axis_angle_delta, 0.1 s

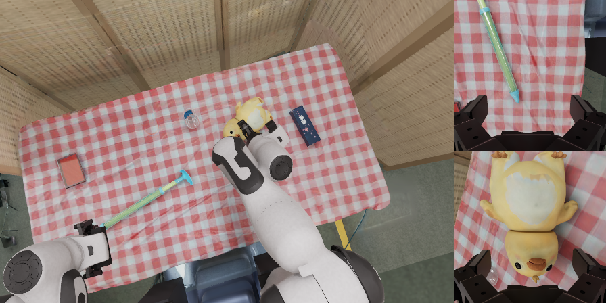R 568 -263 140, 51 7 -86, -79 -37 -49, 85. L 335 253 322, 1 0 -100, -100 1 -1, 85. Camera 353 -126 1210, 16 -4 -99, -26 -96 0

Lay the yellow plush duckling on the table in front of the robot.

right position: 0.0 0.0 -0.1; rotation: -0.34 -0.45 -0.83 0.1
